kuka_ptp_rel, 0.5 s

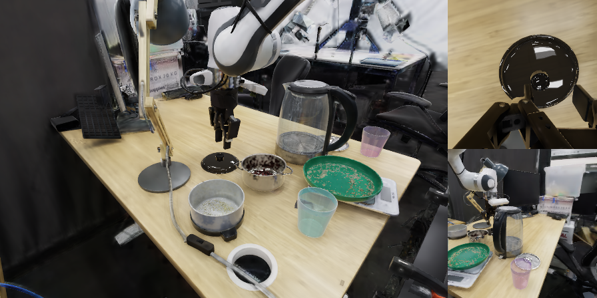R joints -2 44 12 -93 -8 138 -66, 685 109 78, 2 4 -100, -97 22 -1, 49. Camera 209 526 406, 66 -58 -49, -67 -74 -2

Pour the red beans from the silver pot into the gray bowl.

PTP_REL {A1 9.20, A2 -7.27, A3 -5.55, A4 -7.08, A5 -10.41, A6 -10.16, A7 13.49}
GRIP(49.7)
